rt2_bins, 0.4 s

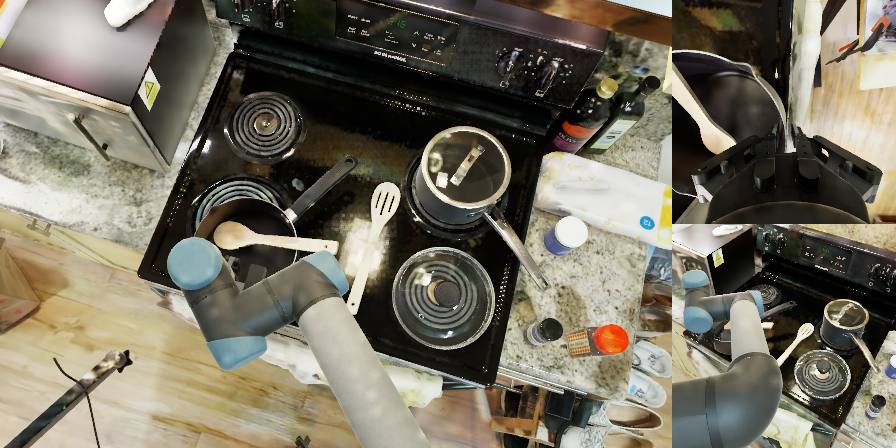R 334 539 138, 0 0 -100, -100 -5 1, 20. Camera 213 288 1211, 29 9 -95, 30 -96 0

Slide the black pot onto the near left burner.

0 128 128 128 129 128 128 255
